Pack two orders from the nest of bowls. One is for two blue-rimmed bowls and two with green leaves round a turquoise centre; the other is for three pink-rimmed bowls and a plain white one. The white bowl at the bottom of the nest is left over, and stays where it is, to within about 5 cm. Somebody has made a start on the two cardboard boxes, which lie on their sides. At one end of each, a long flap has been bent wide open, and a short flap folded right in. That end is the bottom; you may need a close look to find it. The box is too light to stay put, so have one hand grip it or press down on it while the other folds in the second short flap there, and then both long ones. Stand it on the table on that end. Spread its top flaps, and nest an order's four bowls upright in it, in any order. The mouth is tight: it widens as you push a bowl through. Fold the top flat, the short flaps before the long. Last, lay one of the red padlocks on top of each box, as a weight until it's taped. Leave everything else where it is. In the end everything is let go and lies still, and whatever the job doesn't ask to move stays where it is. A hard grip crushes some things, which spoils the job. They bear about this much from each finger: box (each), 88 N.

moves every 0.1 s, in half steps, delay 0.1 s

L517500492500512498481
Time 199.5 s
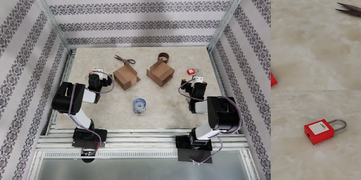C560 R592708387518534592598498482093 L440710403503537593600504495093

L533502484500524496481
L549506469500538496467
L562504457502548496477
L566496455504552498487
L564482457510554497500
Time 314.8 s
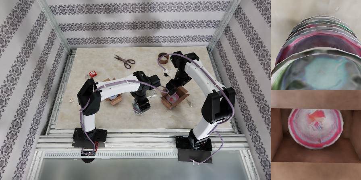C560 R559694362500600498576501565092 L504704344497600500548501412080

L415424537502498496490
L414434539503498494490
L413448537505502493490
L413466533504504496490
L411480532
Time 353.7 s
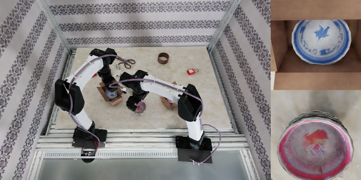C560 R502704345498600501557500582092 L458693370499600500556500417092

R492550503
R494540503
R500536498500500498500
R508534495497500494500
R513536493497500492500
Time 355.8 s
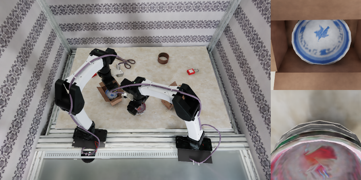C560 R503716344501600499557500582092 L458693370499600500556500417092

R502500500500500500474
R502500500500500500486
R502498500500500500488
R502498500500500500488
R502498500500500500488
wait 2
R512474495497500494490
R523450488495500490490
R533414492495502492490
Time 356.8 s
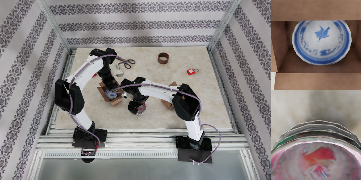C560 R503716343501600499557500582079 L458693370499600500556500417092

R540382500498504496490
R562370513502508502490
R581364527507510507490
R598384532507512509490
R596408530507510507490
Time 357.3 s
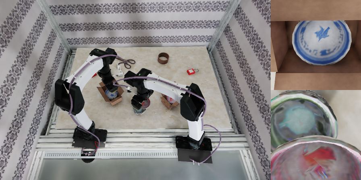C560 R511701346502600498562500579079 L458693370499600500556500417092

R585434523505506506490
R586460515500504500490
R592474514500504498490
R592476514500504498490
R592474518502504500490
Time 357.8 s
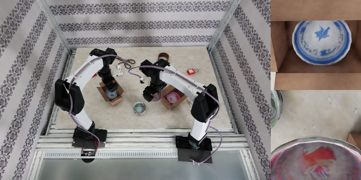C560 R528694353500600499570501572079 L458693370499600500556500417092

R591472520502504502490
R588474519502504502490
R587480521504502502490
R585486523506502501490
R581488527508502503490
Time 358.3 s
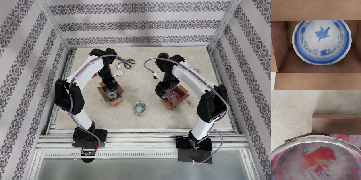C560 R545695359501600497576501565079 L458693370499600500556500417092

R565502529513500505490
R547510529515498504490
R531514525515496504490
R521508526517494504490
R514504521515494504490
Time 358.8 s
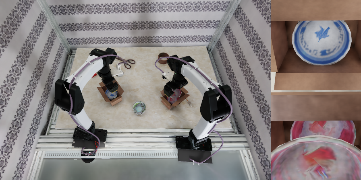C560 R557701362501600496579502561079 L458693370499600500556500417092

R509500511512494503490
R505496508510496503490
R504492504508496501490
R504490504508496501490
R504492504508496501490
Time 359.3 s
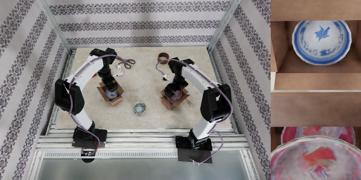C560 R558705362501600496579502561079 L458693370499600500556500417092

R504494502506496501490
R504492502506496501490
R505486506508496501490
R503484508508496503490
R503482508508496503490
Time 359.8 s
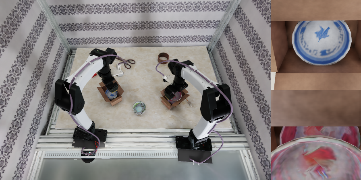C560 R559708361501600495579502561079 L458693370499600500556500417092

R503480508508496503490
R503480506508496501490
R503480506508496501490
R503482506508498501490
R503484506506498501490
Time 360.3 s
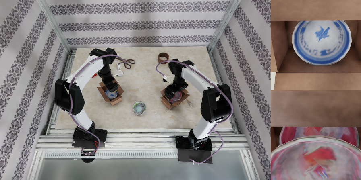C560 R559707361501600496578502562079 L458693370499600500556500417092

R502490504
R500496504
hold
hold
hold
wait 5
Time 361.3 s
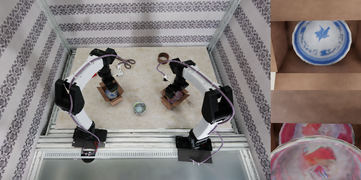C560 R559705362500600498578501563079 L458693370499600500556500417092

hold
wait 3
R500520502502500502490
R499538506506500501490
R500552502
R503558494
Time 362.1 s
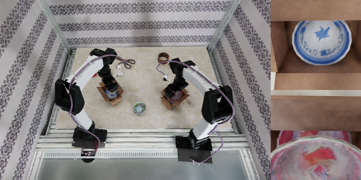C560 R559707363500600500578500563079 L458693370499600500556500417092

R501544494
R500536496
R503538492498500500490
R503542490
R504546485494500499490
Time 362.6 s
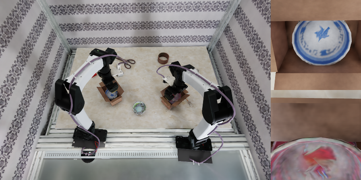C560 R559711362499600502578499563079 L458693370499600500556500417092

R506550481492500497490
R508552479490500497490
R507558475487500495490
R507554475487500495490
R508548477487500495490
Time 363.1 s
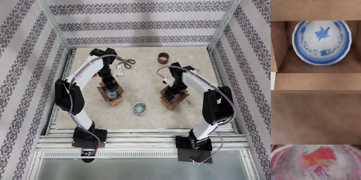C560 R559714362499600504578499563079 L458693370499600500556500417092

R506540481490500497490
R504532483492500497490
R504530483492500497490
R506530483490500497490
R506526485492502497490
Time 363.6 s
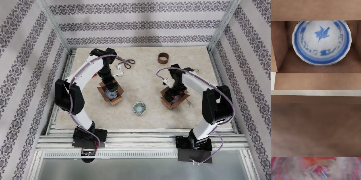C560 R559716362499600503578499563079 L458693370499600500556500417092

R506524483490500497490
R504522483490500497490
R504522483490500497490
R504522483492500497490
R503506488490500497514 L519488494502502498500
R503492492487500495500 L541476490504502498500
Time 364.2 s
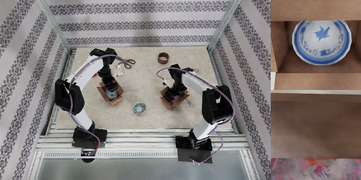C560 R559716362499600503578499563079 L458693370499600500556500417092

R503492490487500495505 L567476483506504497500
R501496488488500497500 L582478477506502497500
R501496488490500499500 L581488471502500498500
R503482488492500499507 L577504470
R502472486490500499507 L573516470498496500500
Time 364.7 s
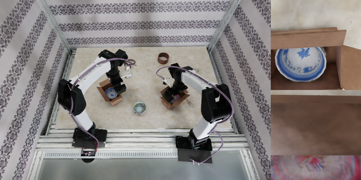C560 R560716362500600500578500563087 L472691367501600503550502413092

R502462484490500499505 L575522470
R500468486492500499500 L555516484
R500462486494500499500 L556518482502494498500
R500456486494500499500 L560520475
R502448486494500499500 L569528466502498498500
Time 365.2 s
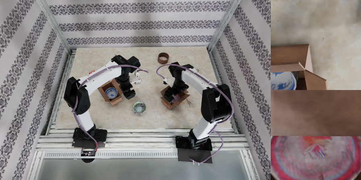C560 R560712360502600496578501563092 L485695360499600501549501413092

R501454490 L555522472
R501444490 L547522469
R501436490 L543520467500494500500
R501430492 L542522461
R503434490 L540524462498498500500
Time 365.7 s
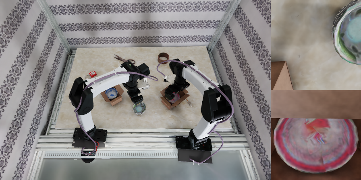C560 R560705361502600495578502563092 L495699353500600501547501412092

R504446483 L529518473
R503452490500500500500 L522514480
R499454494502500502500 L518514480498496502500
R498456500 L516514478
R498458502506500503500 L514512480
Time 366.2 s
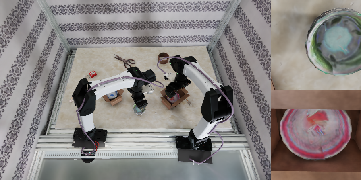C560 R560700361502600495578502563092 L501701348500600501546501411092

R498460500 L512508483
R498462500 L512506485
R498460500506500503500 L514506482
R498466500 L511506487
R500472496 L507506491
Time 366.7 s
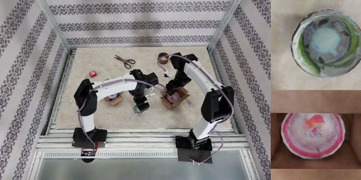C560 R559697363501600497578501563092 L503702344499600501546501411092

R500472496 L506506497
R500472496 L504506498
R500472496 L504506498
R499472494 L504504498
R499476494 L502504498
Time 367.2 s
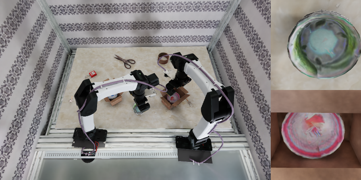C560 R559696363501600497578501563092 L504702344499600501547501412092

R499482494 L502504498
R500488496
R498492498
hold
hold
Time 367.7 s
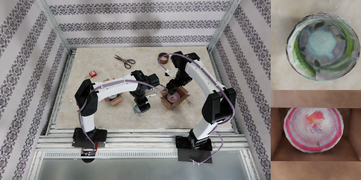C560 R560693362501600498578500563092 L504703344499600501548501412092

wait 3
L511516505502502498500
L521530512503502494500
L521546512503502494500
L519550510503502494500
L517544510503502494500
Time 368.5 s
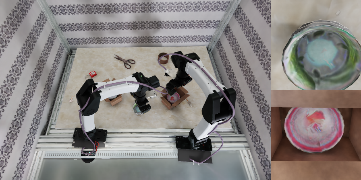C560 R560693362500600498578501563092 L505708344499600501548501412092

L517534510503502494500
L517520508503502494500
L509514505502502496500
L502512502
L498514498500502500500
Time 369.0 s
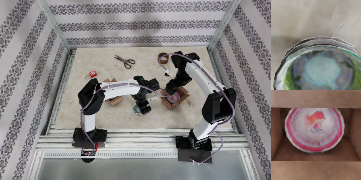C560 R559693362500600498578501563092 L506714345501600502548501412092

L496514498498502502500
L498512498
L496514498498502502500
L496510498
L500506500
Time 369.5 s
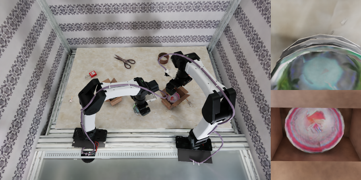C560 R559693362500600498578501563092 L505717344499600501547501412092

hold
hold
hold
hold
L500500500500500500474
L500500500500500500474
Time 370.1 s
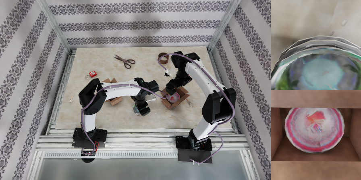C560 R559693362500600498578501563092 L505718344499600501547501412087

L500500500500500500486
L500500500500500500487
L500500500500500500487
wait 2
L487472493497500506490
L474444487493500511490
L461404494493500511490
L452372505497498506490
L434360523500498500490
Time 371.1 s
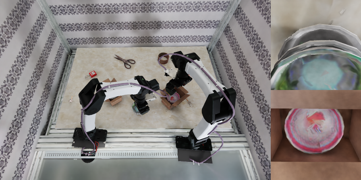C560 R559693362500600499578501563092 L504713344495600499547501412080

L414356539503496494490
L402382547503496494490
L402412545504498496490
L410440538502500498490
L413458537
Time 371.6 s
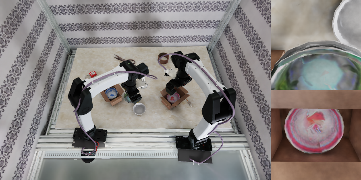C560 R559693362500600499578501563092 L491696354498600500553501415081

L411466536504502498490
L407470534
L430472520
L434476525506504497490
L431480530508504497490
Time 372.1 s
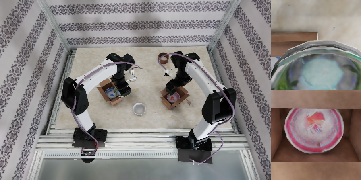C560 R559693362500600499578501563092 L476694363498600499555500417081

L418482539508502497490
L435478535510500495490
L449494534513504495490
L461508528513506495490
L463514528514504497490
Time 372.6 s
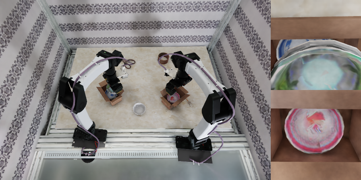C560 R559693362500600499578501563092 L464697369498600498557499418081

L465506532515502494490
L478504522514502497490
L485502510512504497490
L490500503510502499490
L492496501508502499490
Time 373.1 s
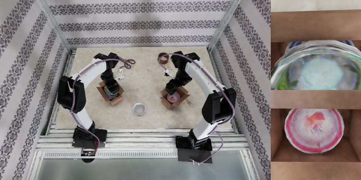C560 R559693362500600499578501563092 L459704371499600498556499417080

L492492503508500499490
L492492501508500499490
L490496499506500499490
L490496499506500499490
L492488501508500499490
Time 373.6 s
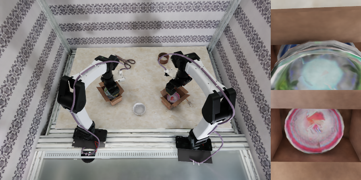C560 R559693362500600499578501563092 L459707370498600497556498417080

L492484505508500499490
L492480505508500499490
L492480505508500499490
L492480505508500499490
L492480505508500499490
L494480505508500499490
L494482505506500497490
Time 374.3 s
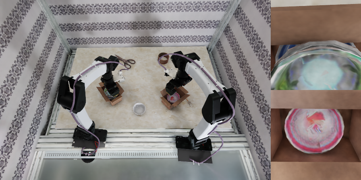C560 R559693362500600499578501563092 L459707370498600497556499417081

L496490502
L498496502
hold
hold
hold
R492496501510494497479 L497472490496500502490
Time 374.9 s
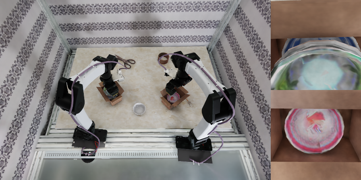C560 R559693362500600499578501563092 L458706370499600500556500417081

R484494502518486496479 L494446481492500505490
R471488493529476493460 L510430479494488503490
R464490484535468490462 L525428475498478502490
R463498478537464488460 L543454465498462502490
R462502484539462488470 L556474460498452502490
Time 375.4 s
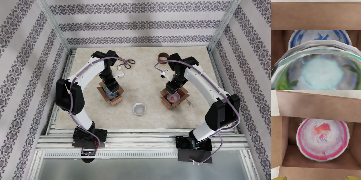C560 R553690359499599512570492571033 L461696370500600501559501420081

R463514488541464488473 L558488456496442502490
R461520492543464487485 L556492460498436502490
R459528492545464487500 L556492464498432502490
R457528495545466489500 L558494464498432500490
R457530495547466489500 L561498465498432500490
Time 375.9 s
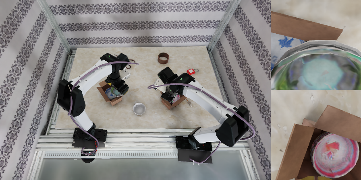C560 R543693351496595532548473584000 L473694363500600501579501439081

R455528497547468491500 L563506465498432502490
R455526497550468493500 L565514467496430502490
R453524497550468495500 L565524469496430502490
R451522495550468495500 L563532471494430503490
R447518496550470497500 L567534473496430502490
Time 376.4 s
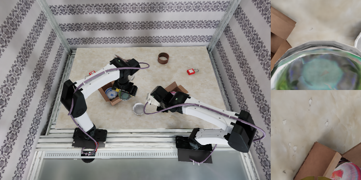C560 R534700344489586551523453585000 L484694355500600501595500470081

R447516496550470499500 L572534474498432500490
R447516494550470501500 L576532474498432500490
R447512492551470503500 L578532476500432498490
R445508490551470505500 L580532475500432498490
R443504490551470505500 L578540478500436496490
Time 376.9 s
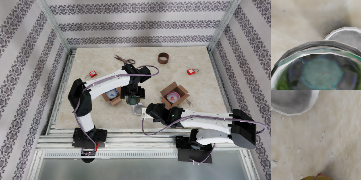C560 R524708338476573564500434575000 L496698348499600500600501505081

R445502490549472505500 L575546482500442496490
R460498498539484504500 L555542490500456496490
R468500499534486502500 L534546494498468500490
R474502497532486503500 L515548494496480502490
R477510492530484499500 L505554491494486505490
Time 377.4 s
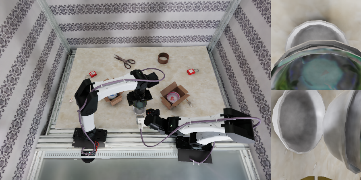C560 R515709333461559571487421559000 L505703345501600502595498530081

R485510496526488497500 L499556488493492509490
R492508501522494498500 L501546490495494507490
R498508502518496496500 L505536491494496505490
R504516500515496492500 L505532491494496505490
R508520499513496491500 L503530490495496507490
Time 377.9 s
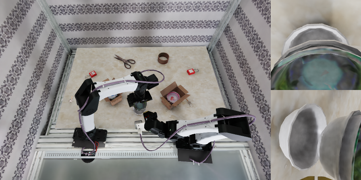C560 R511711331455554571479416550000 L504706345501600502595499532081

R510522499513496489500 L503530490495496507490
R512524499513498489500 L501530490495496507490
R510520499511500491500 L501526490495496507490
R510514503510502495500 L499516492
R513510507510504497500 L502506496
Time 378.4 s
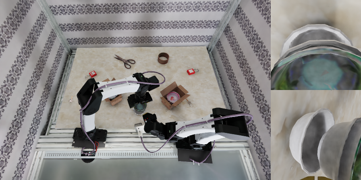C560 R511714329454554571472416547000 L505710344498600500594502534081

R513508507510504499500
R513508507508506499500
R513508507508506499500
R511506507506504499500
R507504505
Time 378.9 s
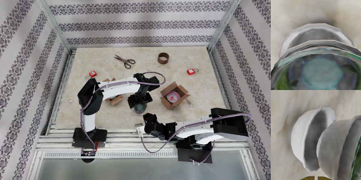C560 R512715329455553572472415545000 L505710344498600500594502535081

hold
hold
hold
hold
hold
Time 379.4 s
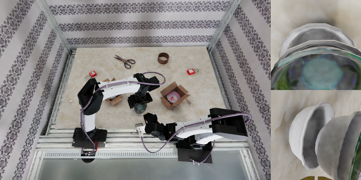C560 R512714330455551574473414543000 L505710344498600500594502535081

hold
R494502505 L502508502502502498490
R487502509498498502500 L506516501
R483500512 L506520503502502496490
R481494510499498506500 L506516503
R481494508496496504500 L504514504
R483496508496496504500 L500514502502500498490
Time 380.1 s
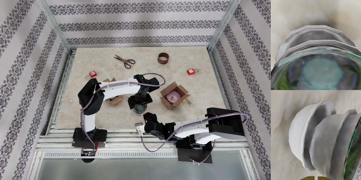C560 R512716331457551574472414543000 L505713344498600500594502534081

R483498512496498502500 L498518500500500500490
R481498512 L496518498
R481496506 L498512500
R478490502496496504500 L500508500
R478488500497494506500 L502504502
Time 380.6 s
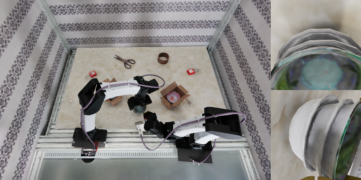C560 R513717333459552575470415543000 L504715343498600499594503534081

R478488500497496506500 L502502502
R478488500497496506500
R480490500497496506500
R482490500497496506500
R486492500496498504500
